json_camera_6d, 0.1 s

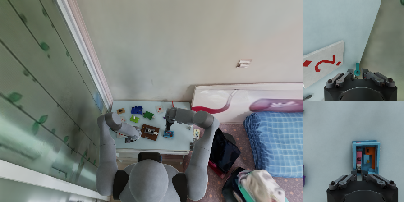R 129 276 1472, -15 63 76, -16 74 -65, 11. L -356 259 1485, -77 0 64, -63 -19 -75, 19. Camera 1396, -2 -56 -83
{"right": {"position": [0.129, 0.276, 1.472], "rotation": [0.976, 0.217, 0.007, -0.161, 0.743, -0.650], "gripper": 0.011}, "left": {"position": [-0.356, 0.259, 1.485], "rotation": [-0.122, 0.982, -0.144, -0.632, -0.189, -0.752], "gripper": 0.019}}

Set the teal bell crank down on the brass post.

{"right": {"position": [0.129, 0.276, 1.472], "rotation": [0.976, 0.217, 0.007, -0.160, 0.743, -0.649], "gripper": 0.023}, "left": {"position": [-0.358, 0.259, 1.487], "rotation": [-0.122, 0.982, -0.144, -0.632, -0.189, -0.752], "gripper": 0.018}}
